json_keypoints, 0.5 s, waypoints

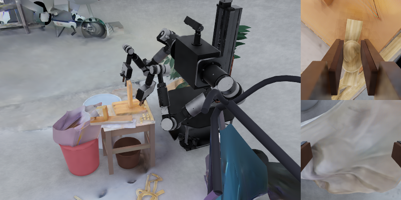R 403 -464 355, 23 2 -97, 0 -100 -3, 74. L 432 97 515, 18 -24 -95, -80 -60 0, 15. Camera 868 1477 1529, -28 -78 -56, -94 34 0
{"right": {"points": [375.3, -466.8, 472.0, 403.3, -417.0, 356.5, 403.1, -510.9, 354.1]}, "left": {"points": [410.0, 126.8, 629.0, 417.5, 87.0, 514.7, 445.9, 108.0, 514.7]}}

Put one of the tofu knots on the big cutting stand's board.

{"left": {"points": [369.3, 60.8, 636.1, 396.6, 30.8, 521.8, 410.1, 63.3, 521.9]}}
